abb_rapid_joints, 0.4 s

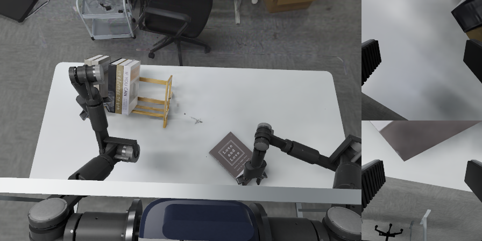R joints -44 56 18 -110 72 106 58, 183 -296 51, -37 -9 -93, 25 -97 0, 74. L joints -130 -105 89 -103 22 144 -32, 461 417 217, -4 3 -100, 65 -76 -5, 75. Camera 62 51 1269, 34 0 -94, 3 -100 1
T_ROB_R: MoveAbsJ [-44.4,56.5,17.9,-110.3,71.8,105.7,58.4], vmax, fine, tool0;
T_ROB_R: g_MoveTo 74.4;
T_ROB_L: MoveAbsJ [-129.6,-104.7,89.2,-103.0,22.3,144.1,-32.1], vmax, fine, tool0;
T_ROB_L: g_MoveTo 74.8;

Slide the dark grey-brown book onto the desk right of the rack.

T_ROB_R: MoveAbsJ [-45.2,56.8,17.2,-108.9,70.5,104.6,57.7], vmax, fine, tool0;
